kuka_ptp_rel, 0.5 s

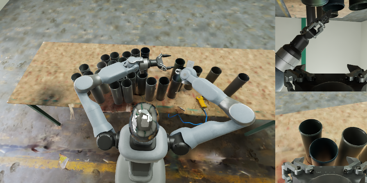R joints -84 -38 65 109 160 -21 57, 573 -325 298, 66 -18 -73, -27 -96 0, 102. L joints 120 62 -97 -87 67 6 -26, 543 -200 459, 19 -98 -2, 98 19 5, 103. Camera -198 14 1224, 53 3 -85, 4 -100 -1

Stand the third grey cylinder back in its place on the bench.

R: PTP_REL {A1 2.52, A2 0.46, A3 0.59, A4 1.19, A5 2.14, A6 -1.03, A7 2.19}
R: GRIP(102.9)
L: GRIP(103.0)
